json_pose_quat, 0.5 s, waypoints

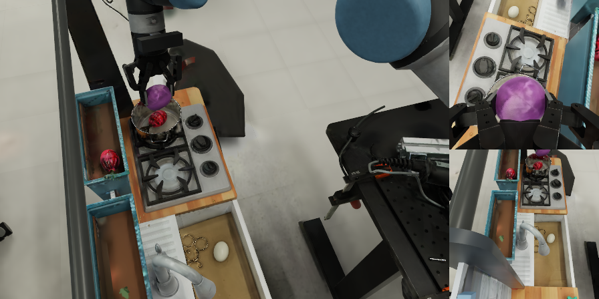R 679 -438 285, 7 42 -90, 95 26 19, 52. Camera 671 174 952, -14 -53 -84, -97 25 0
{"arm": {"position": [0.679, -0.438, 0.285], "rotation": [0.098, -0.577, -0.787, -0.195], "gripper": 0.052}}

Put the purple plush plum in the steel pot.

{"arm": {"position": [0.687, -0.434, 0.252], "rotation": [0.100, -0.573, -0.790, -0.194], "gripper": 0.013}}
